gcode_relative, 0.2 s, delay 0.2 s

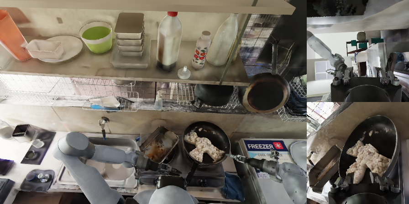R 354 -401 309, 51 65 -56, 19 -72 -66, 40. L 224 -84 322, -19 -97 -12, 7 10 -99, 50. Camera -84 54 1257, 67 2 -74, 5 -100 1

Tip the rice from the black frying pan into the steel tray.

T1 G91 G1 X26.3 Y-1.1 Z1.0 A-3.6 B-2.8 C3.2 S40.4
T2 G91 G1 X7.4 Y-7.2 Z-27.0 A-2.8 B-0.4 C2.5 S52.0
